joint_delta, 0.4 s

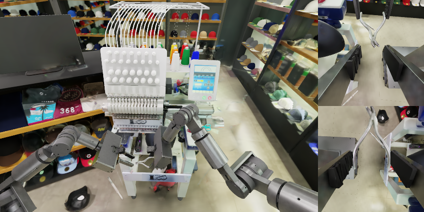R joints 144 -97 -114 -66 29 108 -43, 458 29 102, -2 38 -93, 100 5 0, 55. L joints 55 66 -47 -106 -59 75 22, 458 128 103, 0 -74 -67, -100 0 0, 34. Torso joints 170. Base. Camera 58 -1 766, 78 0 -63, 0 -100 1

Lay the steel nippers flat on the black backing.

R500500500500500500500459 L497520514513518493493501 B500500500
